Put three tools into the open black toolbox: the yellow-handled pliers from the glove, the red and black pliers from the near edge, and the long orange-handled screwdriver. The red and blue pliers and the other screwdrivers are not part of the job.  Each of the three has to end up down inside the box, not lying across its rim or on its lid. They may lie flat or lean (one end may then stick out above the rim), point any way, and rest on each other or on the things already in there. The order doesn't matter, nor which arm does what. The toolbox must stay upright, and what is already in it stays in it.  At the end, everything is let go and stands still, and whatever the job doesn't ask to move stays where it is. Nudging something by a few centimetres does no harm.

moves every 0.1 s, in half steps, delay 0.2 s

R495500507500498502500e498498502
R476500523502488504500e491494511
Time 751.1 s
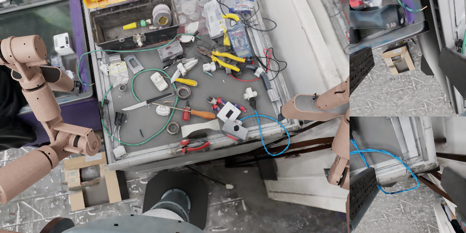C576 R595716298498600501600502492082e611682250 L391714325498600506599502489082e410682276

R459502543503476508500e484486520
R437502564506468513500e477478531
R421498580508462515500e472470537
R406498590510454515500e467462544
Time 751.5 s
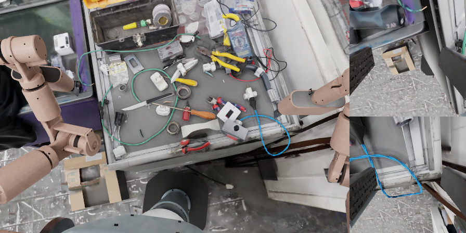C576 R588717306493600502600507506082e608679253 L391714325498600506599502489082e410682276

R394496593512452515500e463456547
R390496593514452515500e459452547
R390494593518452512500e459446545
R394494589517456510500e457442543
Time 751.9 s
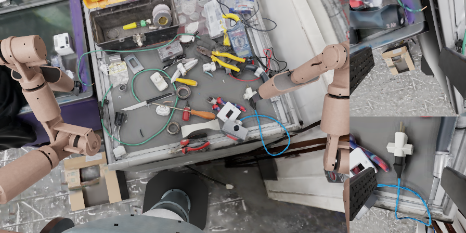C576 R568717325481598506590515541082e602671262 L391714325498600506599502489082e410682276

R403494584519460506500e456438541
R416494578518464502500e458438537
R432496572518466498500e460438533
R447494567520472496500e465442526
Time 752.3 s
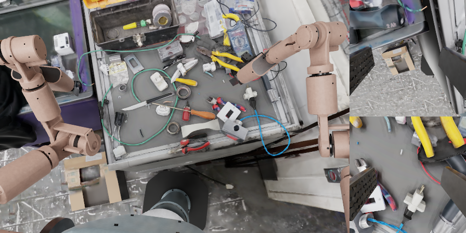C576 R549717343473596512572511569082e594660270 L391714325498600506599502489082e410682276

R463494559518478496500e470452520
R478494549513484494500e474458515
R484494536509490495500e479468510
R488494521508492497500e489482505
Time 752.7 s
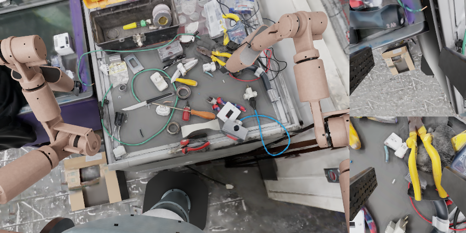C576 R542717356474595519559500581082e588650274 L391714325498600506599502489082e410682276

R493496507e498494502
hold
hold
hold
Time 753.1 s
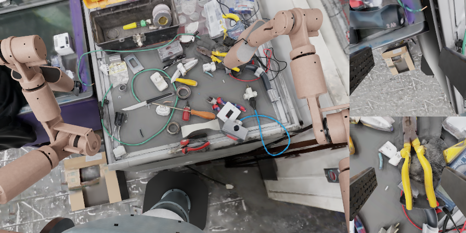C576 R540716358474594521557497582082e586647275 L391714325498600506599502489082e410682276

hold
R496510498500498500460 L506500501502506500468
R494520499500498500460 L511500505504514498468
R494524499500500500472 L517500508504522496488
R494526497498498500483 L523500509505526495500
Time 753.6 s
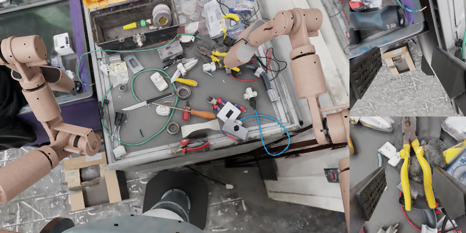C576 R540717359474594522556496583046e585647275 L392714325499600507599502484053e410682276

R496526496498498500493 L525500509507526495500
R496524498 L523500509507526495500
R496524498 L525500509505528495500
R496524498 L525500509505528495500
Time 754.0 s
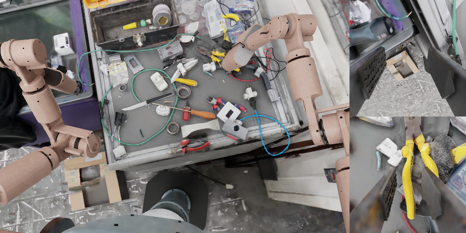C576 R539723358474594521555497583030e584649275 L397714327505599511594499465050e410683275

R498524498 L525500509505526495500e482510498
R498522498 L523502507505526495500e479512496
R500518500 L521502508507528495500
R500516500 L523500509507528495500
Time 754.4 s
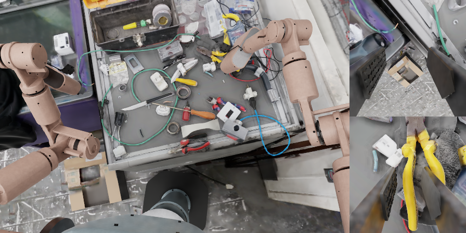C576 R539728358474594521555497583030e583650275 L403714329511598514584498446050e408685275

R498512498 L525500509505528495500
R498512498 L525500509505526495500
R498508500500500500470 L523500509507526495500
R500502498500500500470 L523500509507528495500e472508501
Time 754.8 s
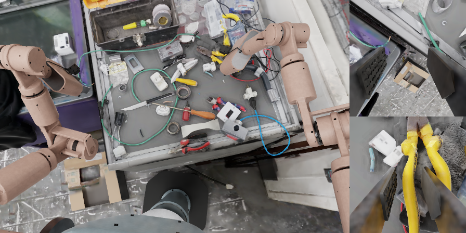C576 R539730358474594521555497583030e582651274 L408713331518597516571499429050e405686275

R500500498500498500483 L523500509505528495500e468506504
R500502498500500500483 L521502508506528497500
R498500500500500500483 L523500507506526497500
L525500509505528495500
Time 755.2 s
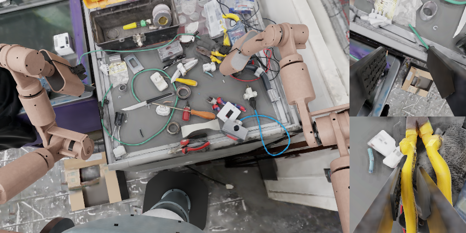C576 R538731359474594521555497583018e582651274 L413713333524596516554501416050e402686275

R494468499 L540482515507528495500e484488516
R487436495502496502490 L555464520507526495500e491476525
R459422493506486501490 L572448528507528495500
R432422486508482503490 L582438533505528495500
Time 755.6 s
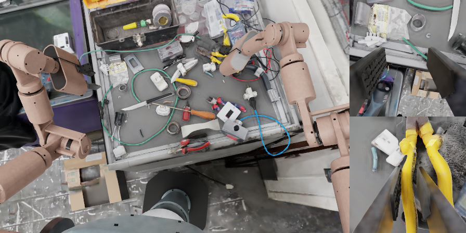C576 R537725357473594520554497584018e582651275 L422710336531594515536503407050e401683278

R419426481508478503490 L589434534505528495500
R415430480508476503490 L591434534507528495500e507438543
R413428482511476505490 L591432534507528495500e499434544
R411428480511476505490 L587434534507530495500
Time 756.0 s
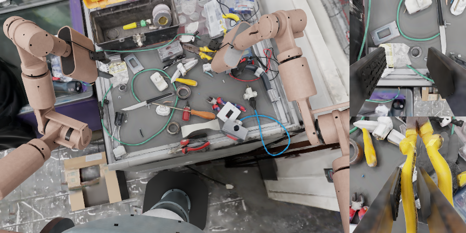C576 R522710353469593521541493591018e580647275 L440698342537592512515506401050e404672286

R413428480508476503490 L587434534507528495500
R411428480508476503490 L591432534507528495500
R417432481510480503490 L584436530505522495500e510410533
R423436481508480503490 L576440529504516498500e505408528
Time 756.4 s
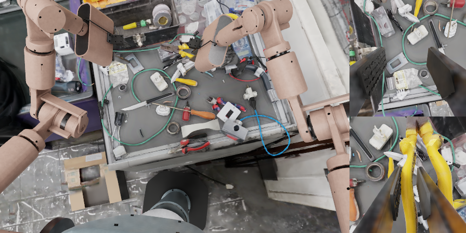C576 R505696349462590521525488596018e574642276 L458685350542590508494511401050e406657294

R457464491504488504490 L538466516504510500500
R486488498 L507488505
hold
hold
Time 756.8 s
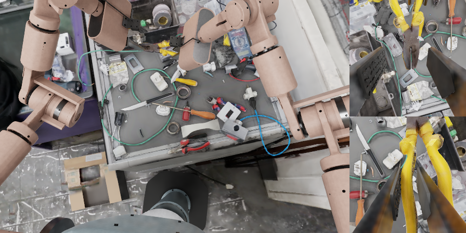C576 R494687347459589521516485597018e568638277 L468676353544589507487514402050e408644297

hold
hold
L504510500498500502500
L508520497498502504500
L507524495501502506500
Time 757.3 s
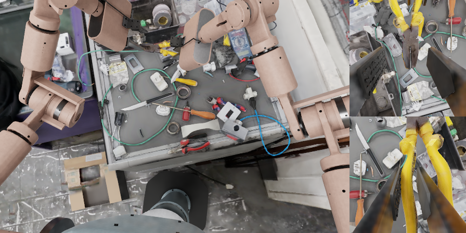C576 R494688347459589521516485598018e568638277 L468678353543590506487513402050e408645297

L507524495501502506500e488504503
L510524497e485502506
L508524499
L508522501
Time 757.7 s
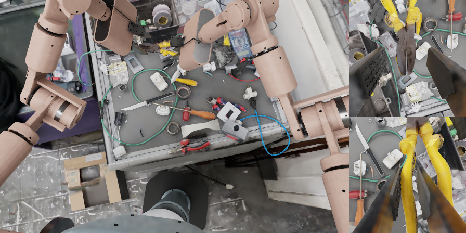C576 R494688347459589521516485598018e568638277 L471682352541591506484513402050e408646297

L508520501
L506518501e488500503
L506516499e485498506
L500510500500500502460
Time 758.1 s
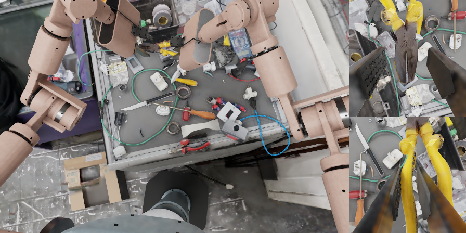C576 R494688347459589521516485598018e568638277 L473686352541591506484513402050e407647297

L500504500500500502460
L502500500500500500473
L500500500500498500473
L500500500498498500473
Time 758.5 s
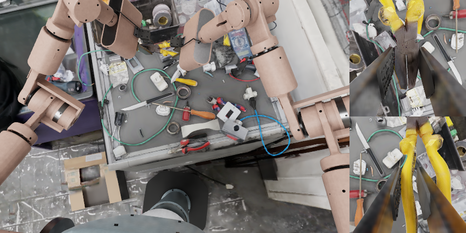C576 R494688347459589521515484598018e568638277 L472688353540592506483514402028e406647298

R500500500500502500515
R500500500500500500515
R500500500500498498506
hold
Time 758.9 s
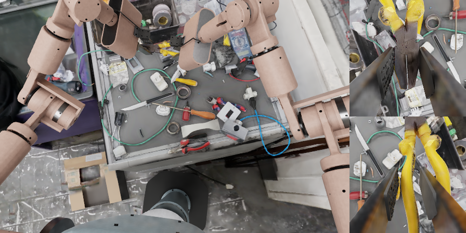C576 R494687347458588521516484597032e568638277 L472689352539592505485512402028e406647298

hold
hold
R504490498
R507480495
R510474497
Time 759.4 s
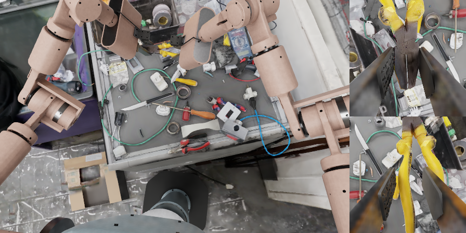C576 R494687347459589521517484597032e568637277 L472689352539592505485512402028e406647298

R510474497
R525464509 L483484506e475486509
R541454521e523458505 L465466510e463474514
R558438532e525442505 L446450516
